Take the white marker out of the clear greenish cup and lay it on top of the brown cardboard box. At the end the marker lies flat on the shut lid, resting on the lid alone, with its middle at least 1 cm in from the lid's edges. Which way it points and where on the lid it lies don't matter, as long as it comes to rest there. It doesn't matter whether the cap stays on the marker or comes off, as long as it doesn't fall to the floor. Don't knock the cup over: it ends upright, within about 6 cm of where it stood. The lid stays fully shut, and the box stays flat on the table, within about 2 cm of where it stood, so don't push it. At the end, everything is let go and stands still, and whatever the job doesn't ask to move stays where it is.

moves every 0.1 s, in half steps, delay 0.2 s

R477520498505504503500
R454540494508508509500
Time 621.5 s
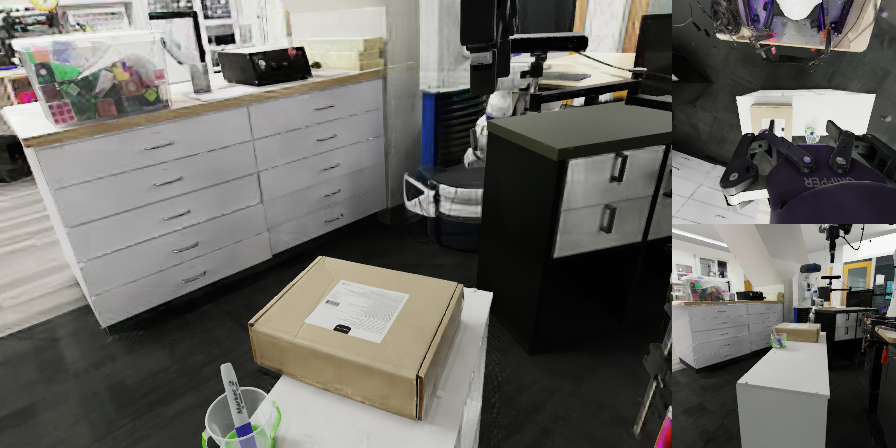C525 R538523368507600498455501410088e637433313

R441556491510510510500
R466534494505508507500
R467526498505508507500
R457532496508510509500
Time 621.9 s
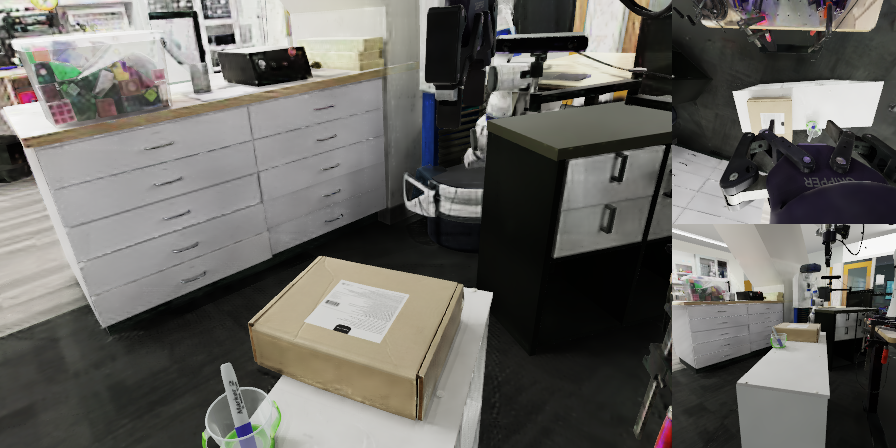C525 R529530367502600503451503413088e633432314

R444552492510510510500
R465536496507506505500
R468528502507506507500
R457532498510510508500
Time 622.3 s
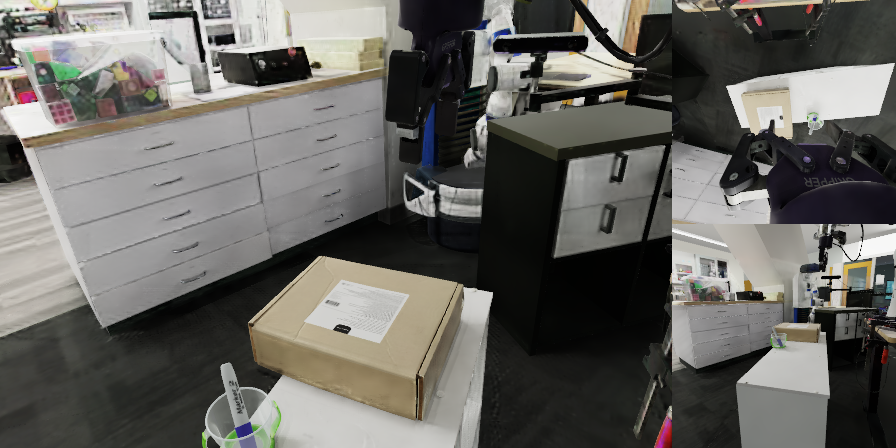C525 R521538365497600507445505416088e627431316

R444554492512510510500
R465536496507506505500
R468526502505506507500
R459530499508510509500
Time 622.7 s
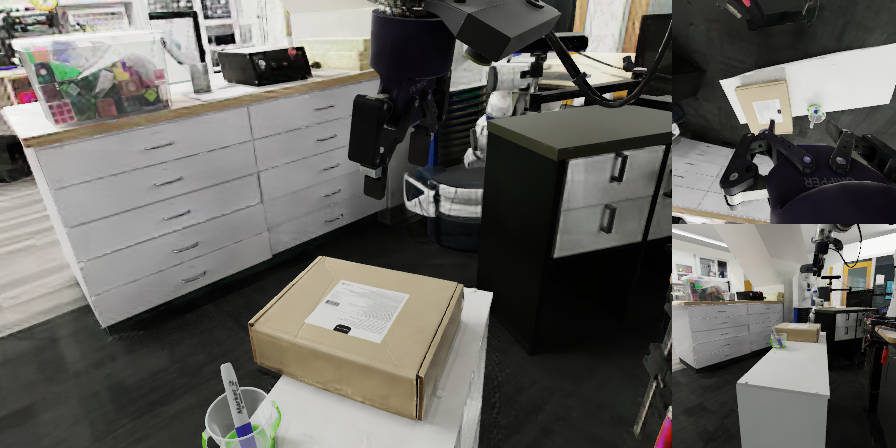C525 R512546364492599514440506420088e619430318

R444554492510510510500
R463538499507506507500
R464526503507506507500
R457530498510510508500
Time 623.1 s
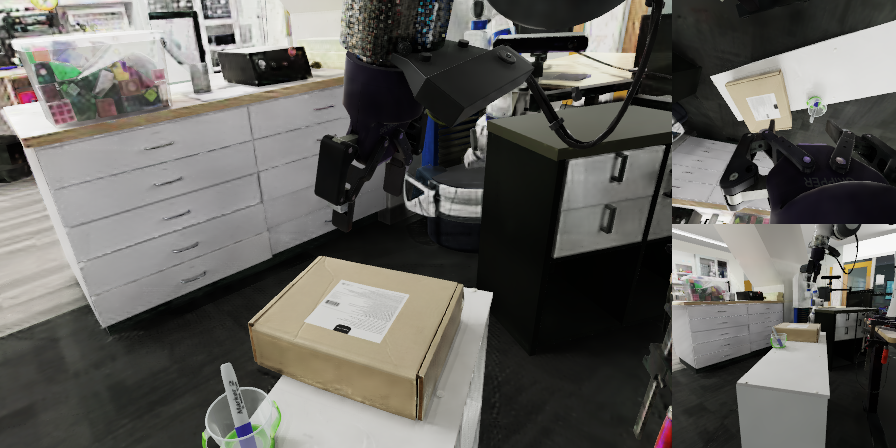C525 R504553363487597519435506424088e610431322

R443552490510510510500
R463536499505506507500
R464526505507508507500
R457530496510510508500
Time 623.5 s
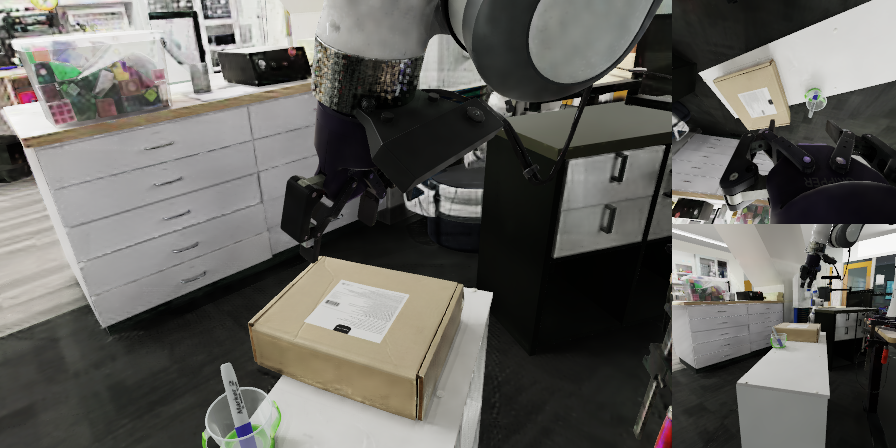C525 R495561362483595525431506428088e600432327

R443554490512510510500
R462536501505506507500
R464526505507506507500
R459532498510510508500
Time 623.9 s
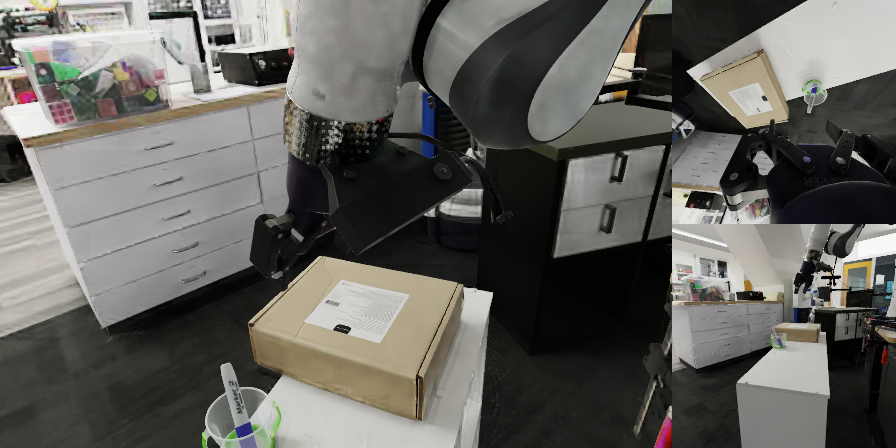C525 R487568361480593531426506433088e590436334

R446554494512512510500
R461538499505506507500
R464528505508506509500
R462534503510508510500
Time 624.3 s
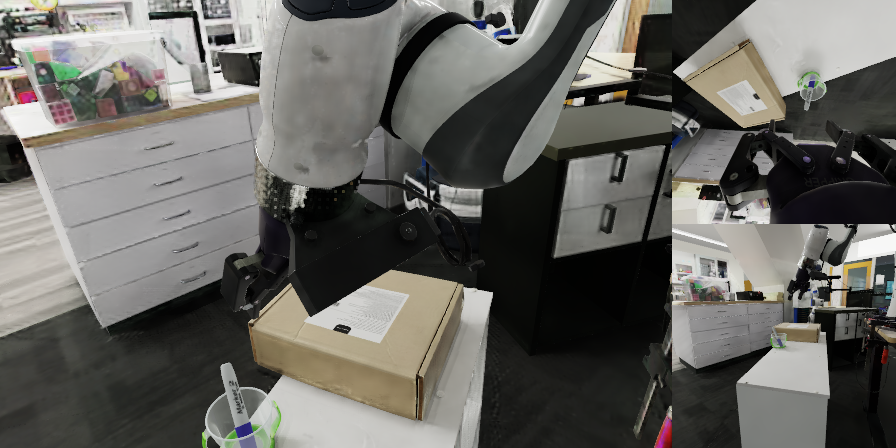C525 R479576360477590538422506438088e580441339

R446556496512510510500
R463538499505506505500
R467528506505506507500
R467536506508510511500
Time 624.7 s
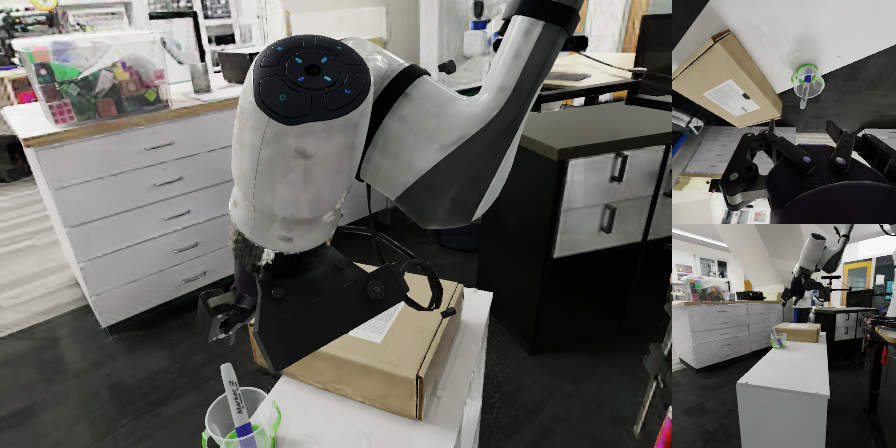C525 R471585360474586544418505443088e570448340

R455556500510510510500
R467540498507506507500
R479522508505504505500
R488520512505504505500
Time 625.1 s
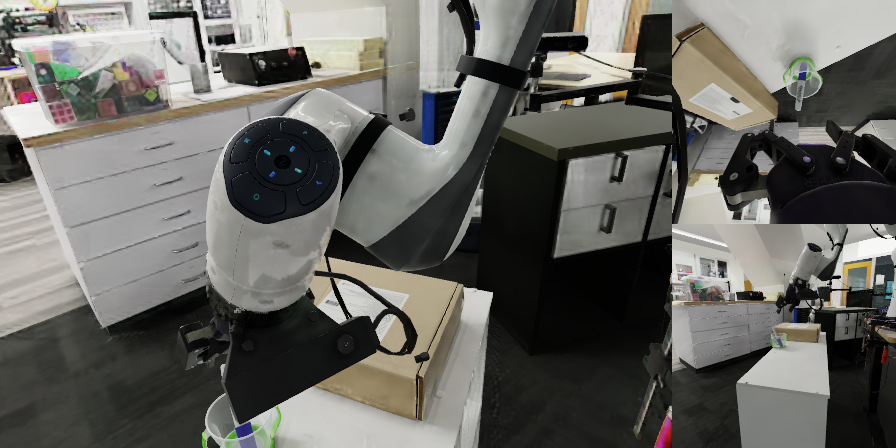C525 R464593360472582550415503448088e562456341

R485534507505506505500
R482530503505504505500
R489512504
R495508507503502504500
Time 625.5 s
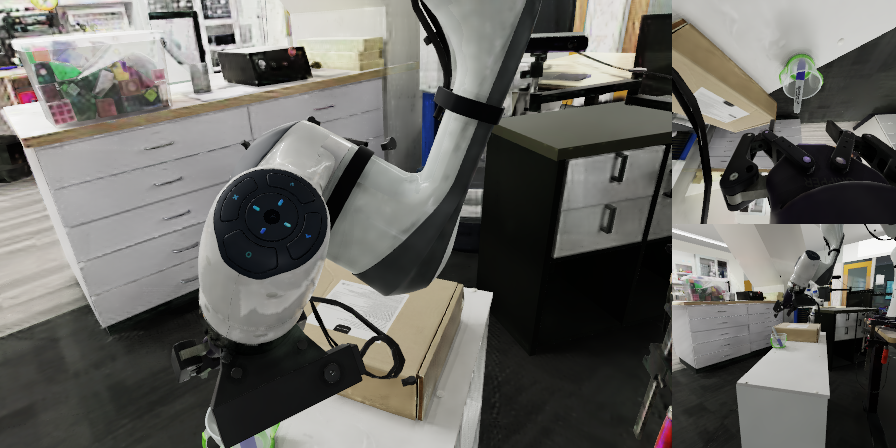C525 R462598361471579553413502451088e557460341

R497512507
R495516505503502504500
R495516505503504504500
R495512505
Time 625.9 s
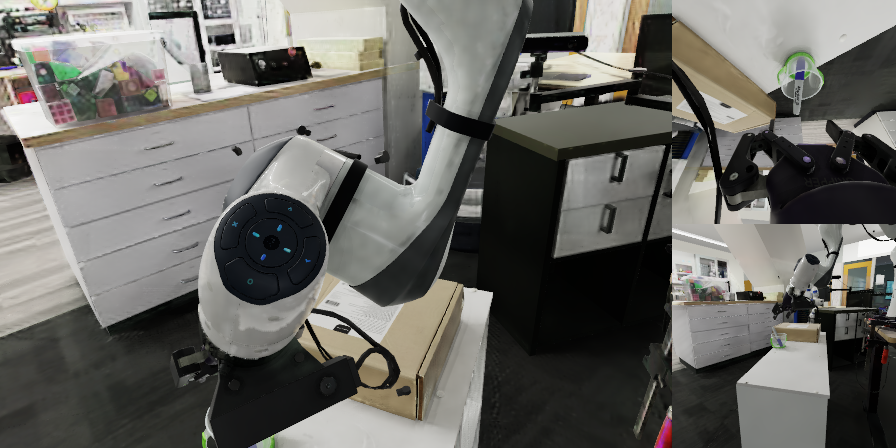C525 R461601362470578555412501452088e555463340

R497512505
R497506505
hold
hold
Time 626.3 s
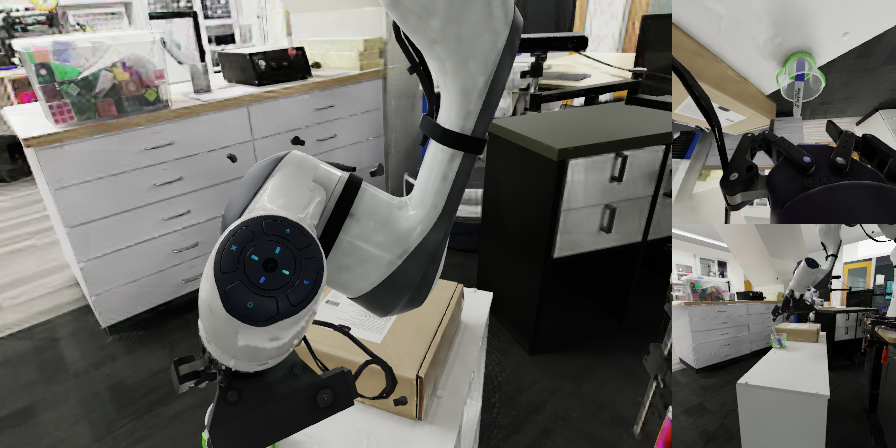C525 R460603363470577556412500453088e554465340

hold
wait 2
R487522517502504500460
R478540533502506500460
R479542528502504500460
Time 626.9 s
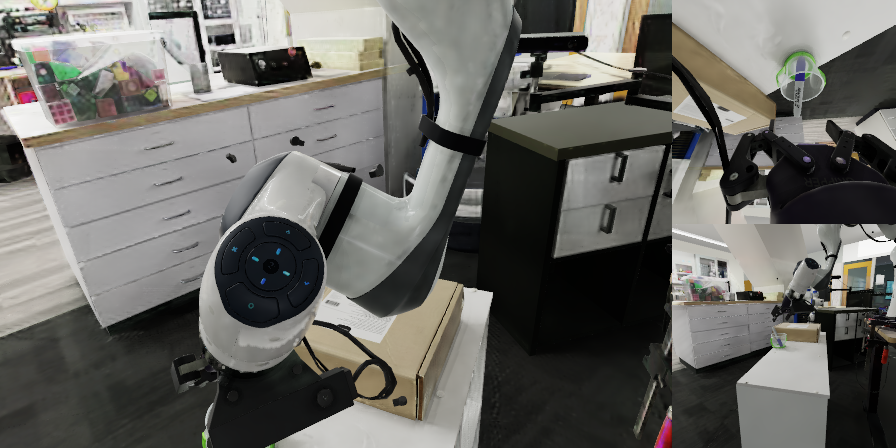C525 R460604364470577556411500454086e553466341

R484530521500502500468
R485518519500504500477
R486524523500504500487
R492522512
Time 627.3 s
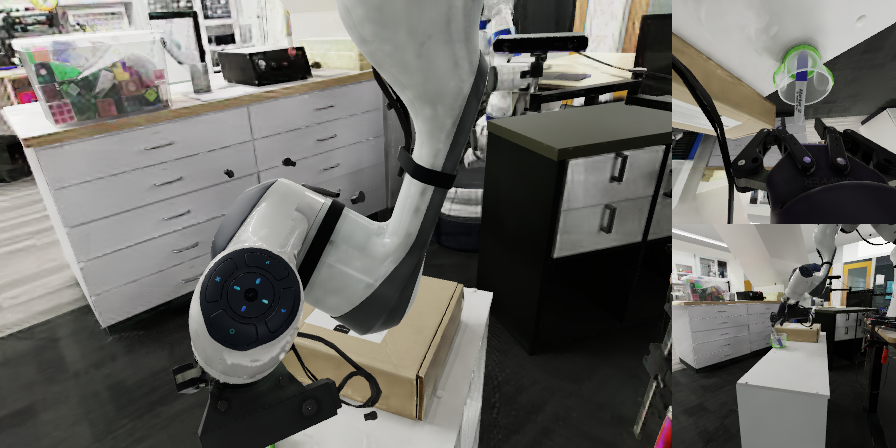C525 R456611369472576558410500456050e549473342

R493512507
R492508510
R492514512
R494516509
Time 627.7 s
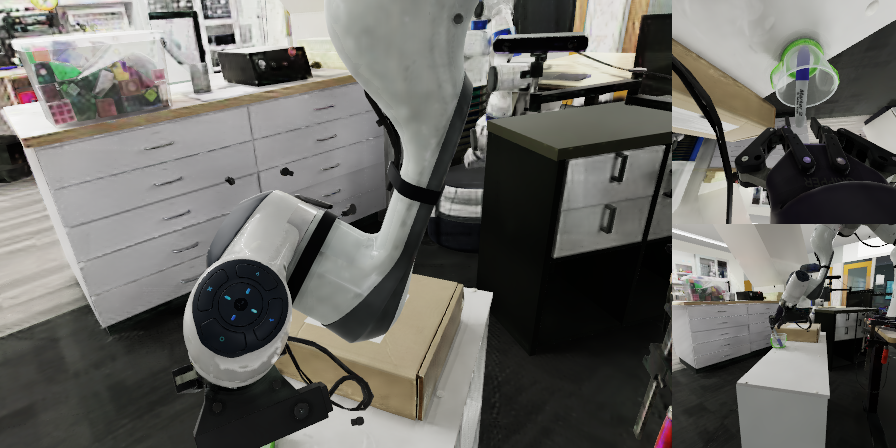C525 R454614372473576559409500458041e547477343

R497506505
R495504505
R495508507
R494512509
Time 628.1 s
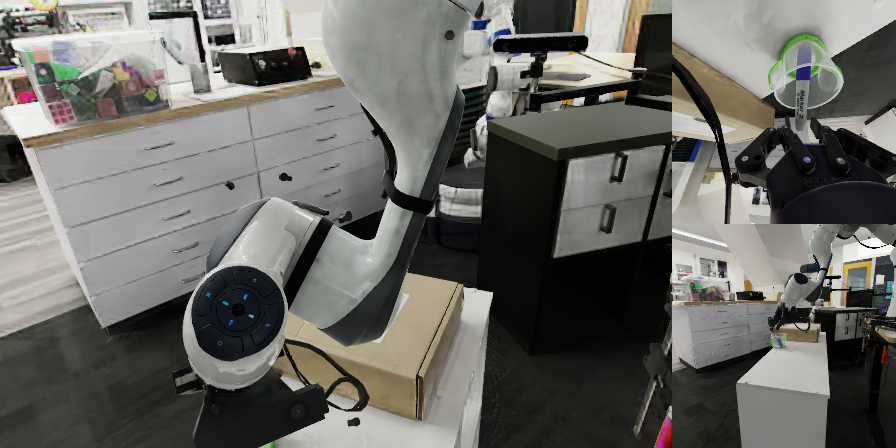C525 R453617373473576559409500458041e546479344

R497508507
R498502502498500500460
R500500500500500500460
R500500502500500500462
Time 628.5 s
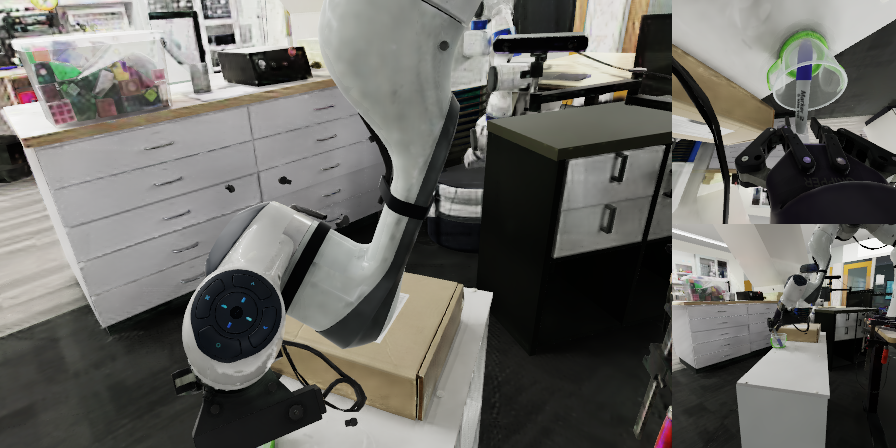C525 R452618375473576558409500458040e546481345

R500498502500502500472
R500500500500502500481
R500500500500500498481
R500500500500500498481
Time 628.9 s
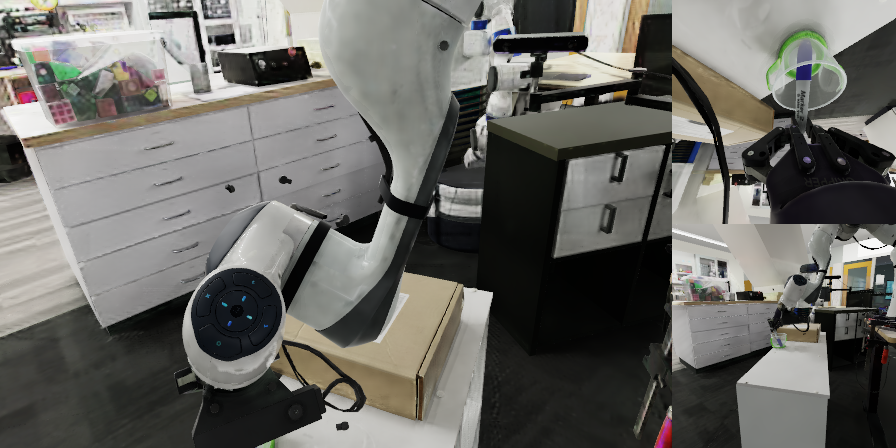C525 R452618375473577558409500458018e546481345

hold
R499480504496500499490
R497462507491500496490
R496442513478500490490
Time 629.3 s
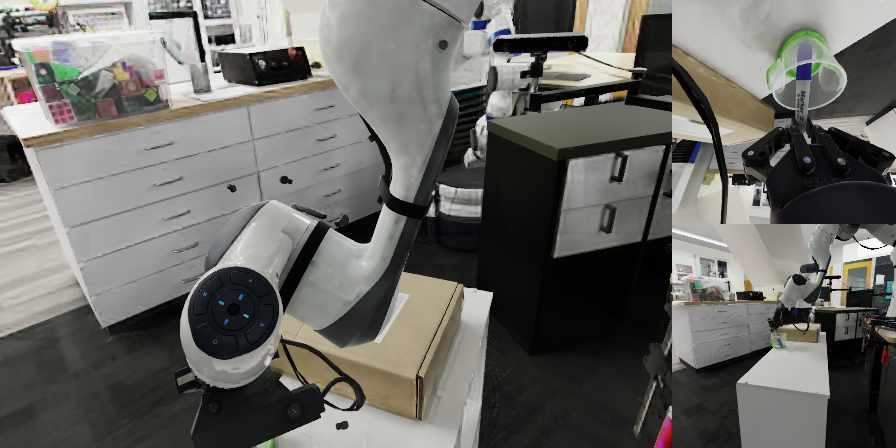C525 R452618375473577558409500458018e546480345

R498440513469500485490
R498442513464498482490
R498442511466498482490
R498466500480500490490
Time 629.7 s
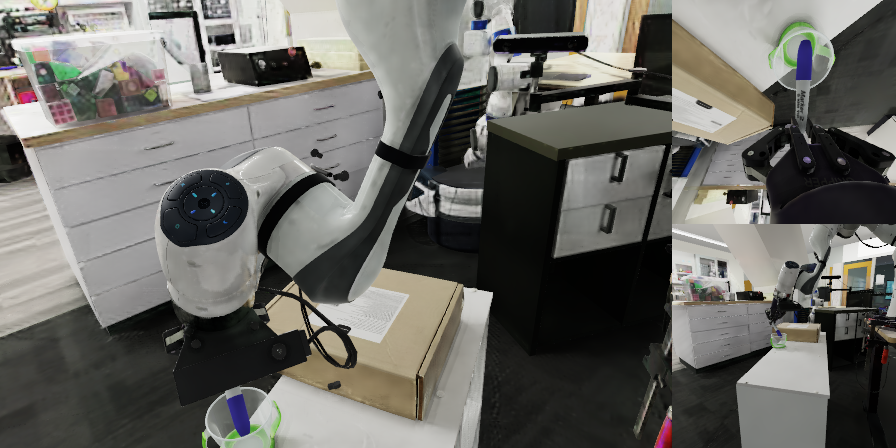C525 R451607378479587545409500458018e551474351

R500488498493500497490
R502510489
R500504498
R499498504
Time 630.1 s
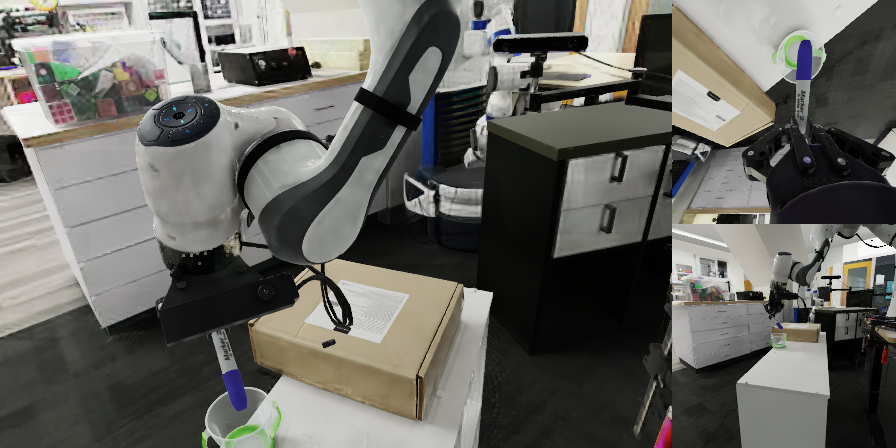C525 R451601378485593534409500458018e556471357

hold
hold
hold
hold
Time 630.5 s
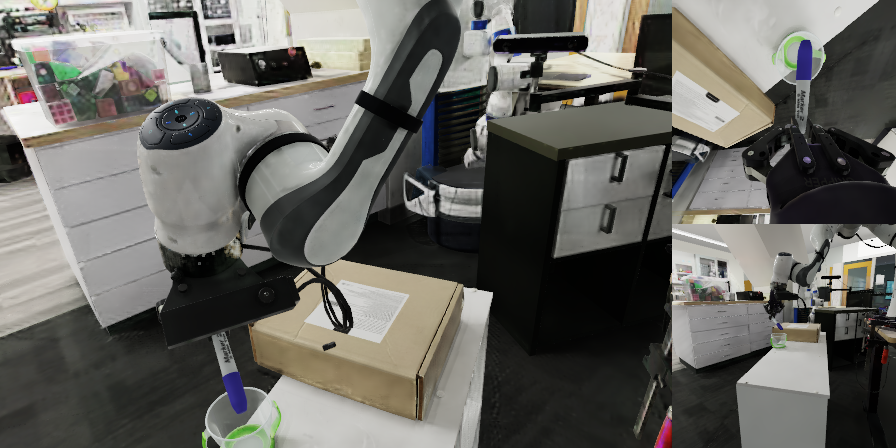C525 R451601378484593534409500458018e556471358

R521500523495500497490
R541502543489500494490
R551502554484500493490
R548504548482500493490
R546504540484500493490
R544502541484498493490
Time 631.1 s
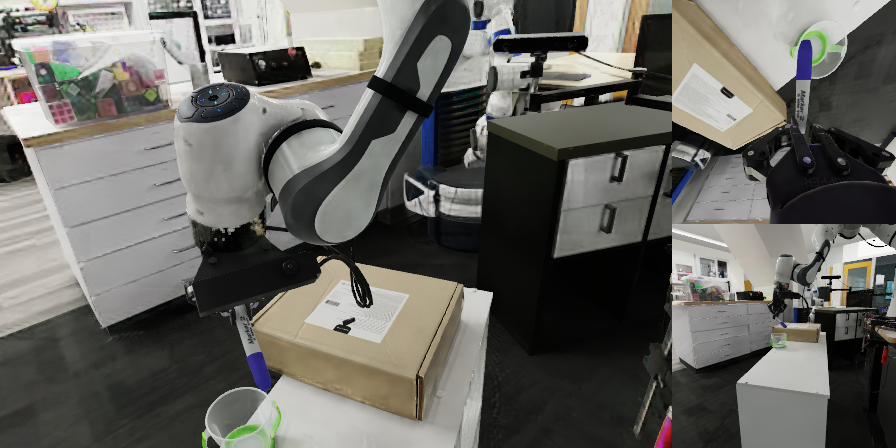C525 R459602387488595527409500458018e560470363

R547502544484498493490
R547502544484500493490
R545502543484500493490
R545504543484498493490
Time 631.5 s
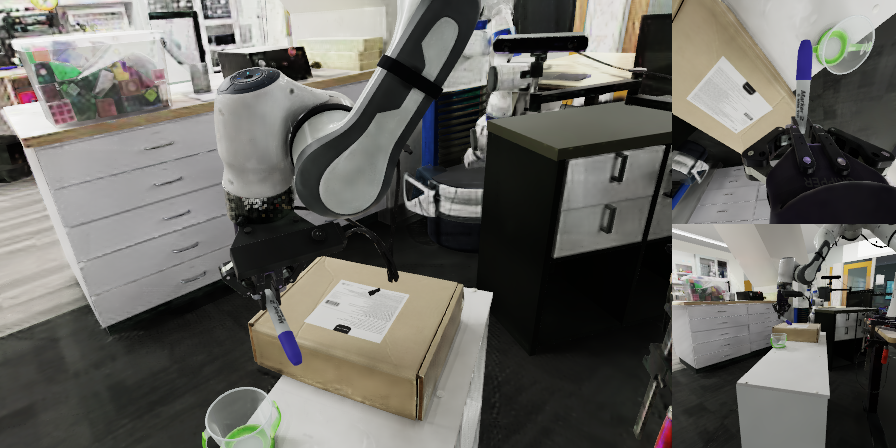C525 R468603397493598517409500458018e566469370

R545506545482498493490
R543504545485500495490
R541506545485500495490
R543510543484498493490
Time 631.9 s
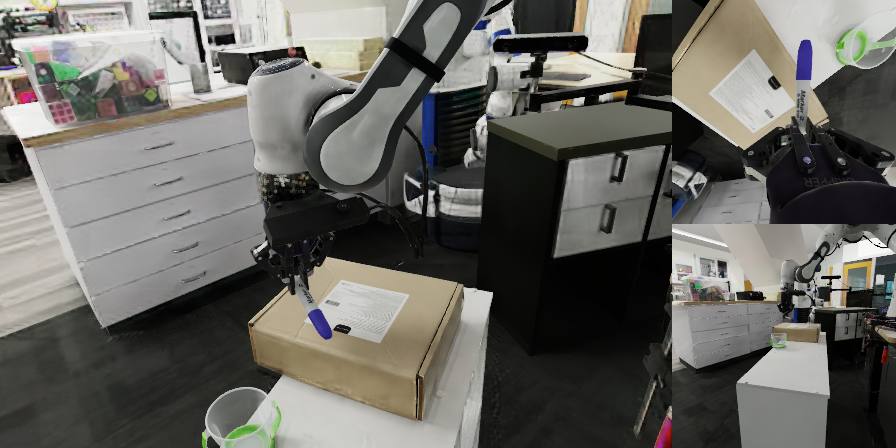C525 R478603407497600507409501458018e573470377

R540510541482498493490
R536522538485500495490
R528530529487500496490
R518534521491500498490
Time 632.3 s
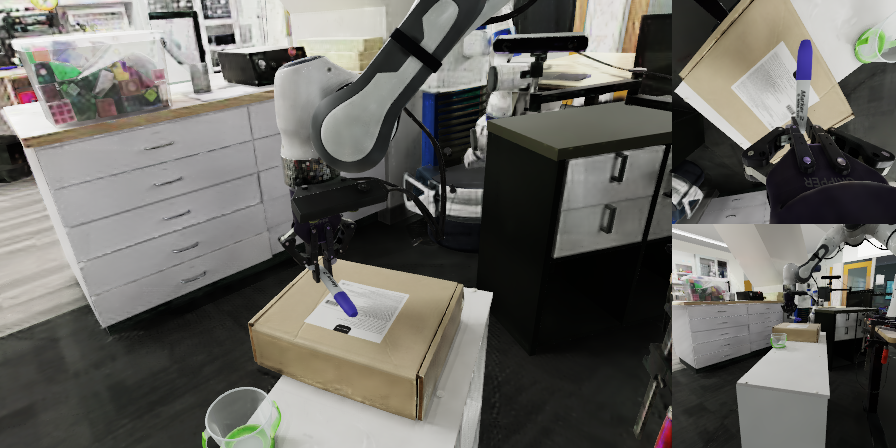C525 R488606417502600497409501458018e578473383

R514522518493500497490
R505518507
R500520502
R498524500
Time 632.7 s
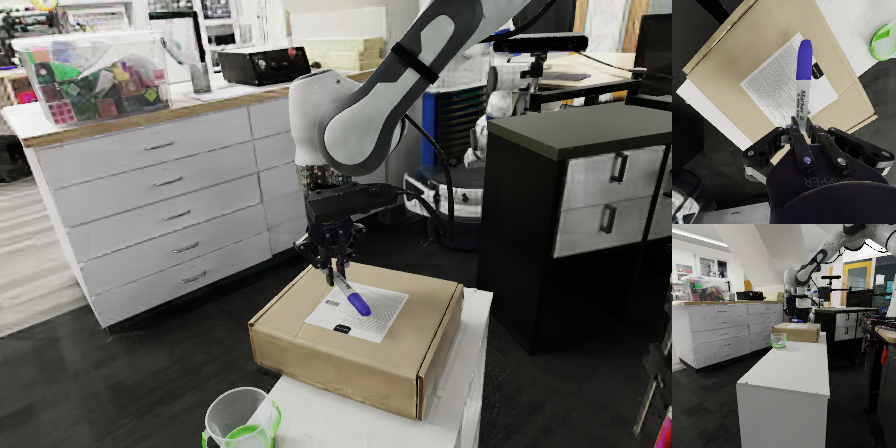C525 R492611422504600492409501458018e579478386

R498520502
R498512502
R498512500
R496516501
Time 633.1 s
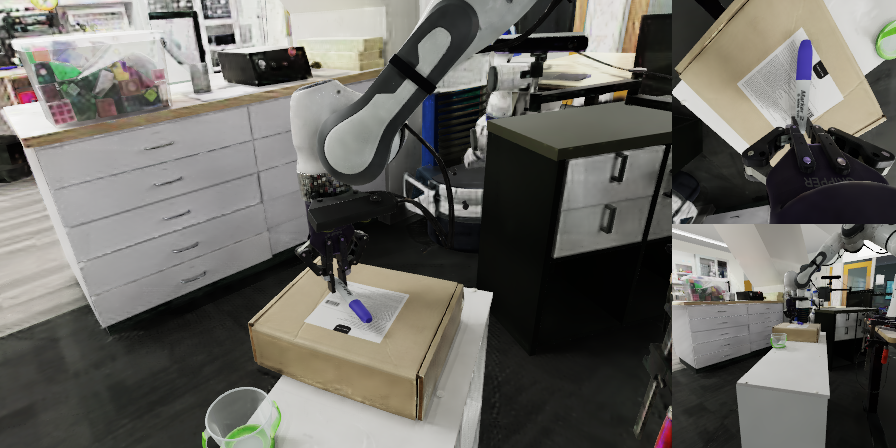C525 R493615422505600491409501458018e578480387

R496518501
R496512503
R498506502
R498506500
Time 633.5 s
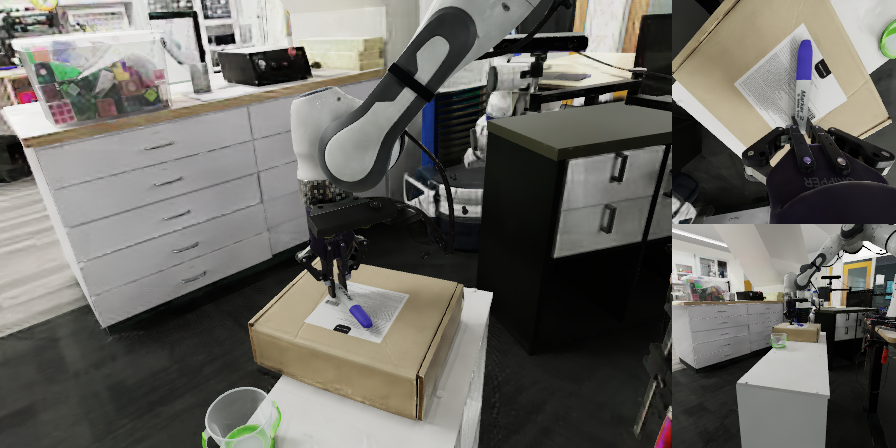C525 R493617422505600491409501458018e577482387

R498506500
R498506500
R498506500
R498506500
R498506500
R498506500
R498506500
R498506500
R498506500
R498506500
R498506500
R498506500500498502540
R498506500500498502540
R498506500500500502540
R497504496498500500540
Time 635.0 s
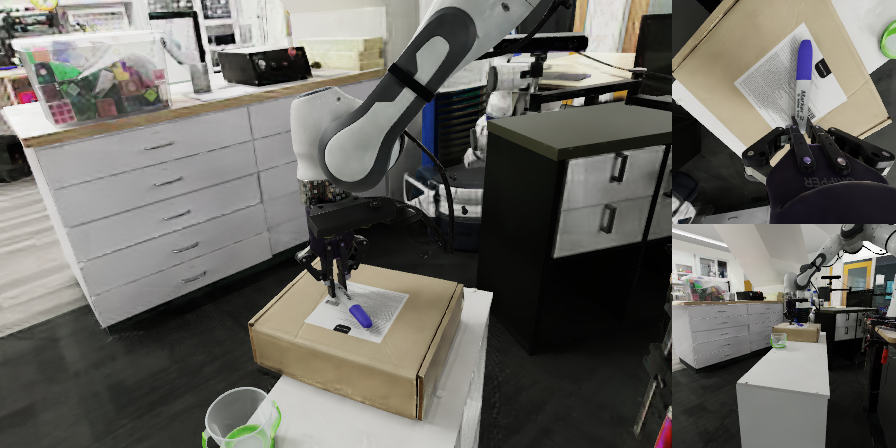C525 R493617422505600492409501458023e577482387

R497484496498500500540
R498462500498500500540
R500422508500500500532
R503400507500500498523
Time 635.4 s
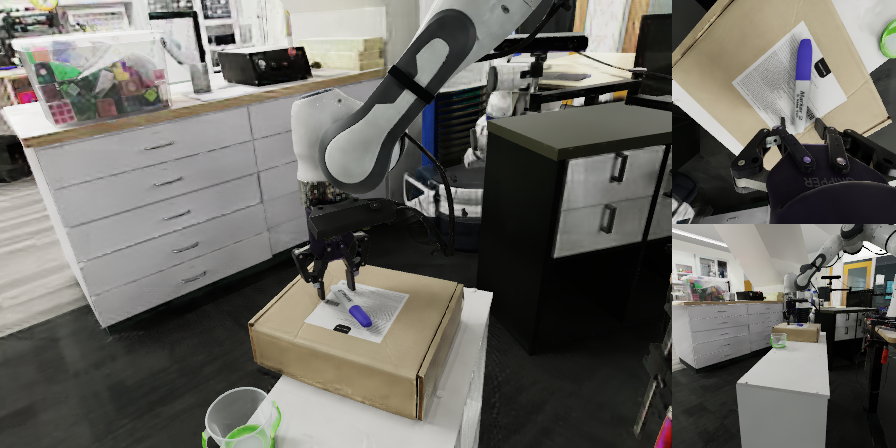C525 R492617422504600491409500458060e577481387

R503392506500500498514
R501398504498500498505
R503440504
R506480501
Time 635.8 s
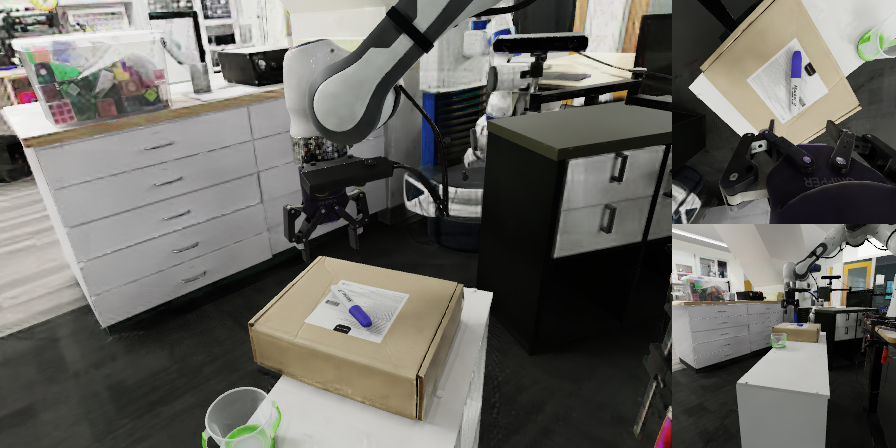C525 R491598424504600492409500458088e580472384

R504506499
hold
R503492504
R502492502
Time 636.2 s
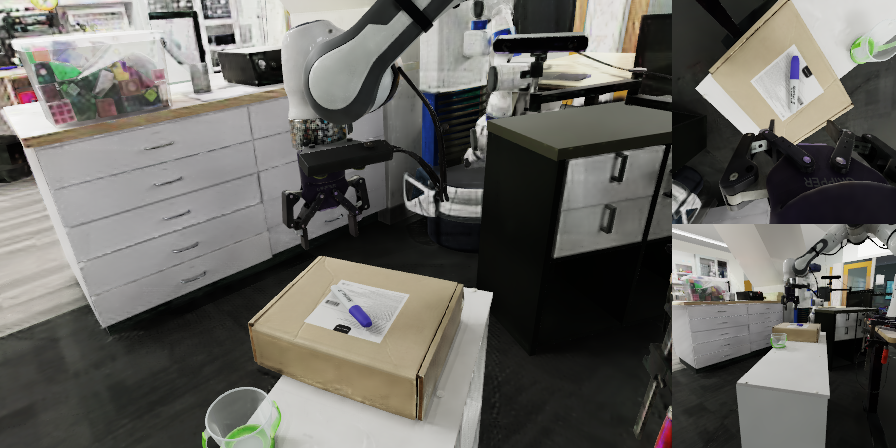C525 R491594424504599491409500458088e581469383

R504494499
hold
hold
hold
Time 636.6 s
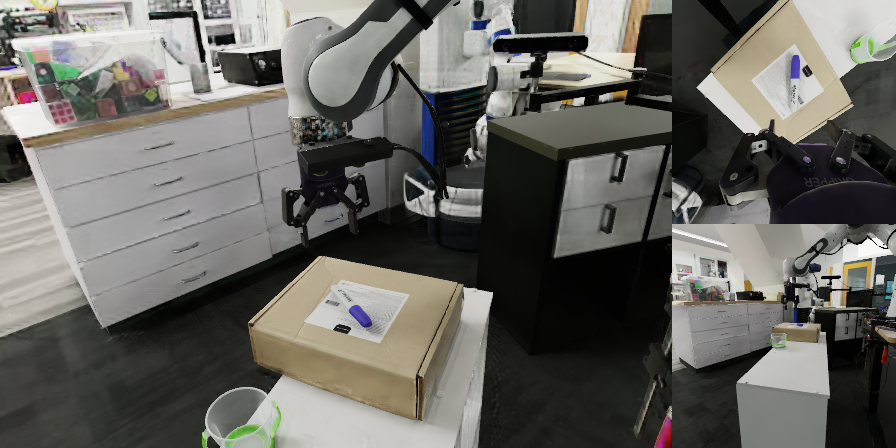C525 R491593424504600491409500458088e582468382

hold
hold
hold
hold
